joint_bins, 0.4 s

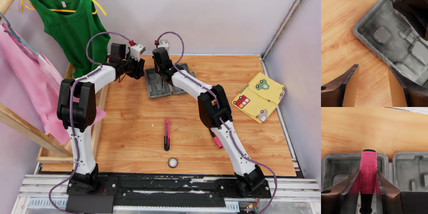R joints 35 150 130 -9 21 12, 595 41 83, 87 16 -46, 18 -98 -1, 22. L joints -12 121 90 -7 21 15, 536 144 104, 64 -49 -59, -60 -80 2, 41. Camera -118 11 854, 51 3 -86, 2 -100 -2

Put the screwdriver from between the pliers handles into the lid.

128 131 125 132 128 128 0 128 128 128 128 128 128 120
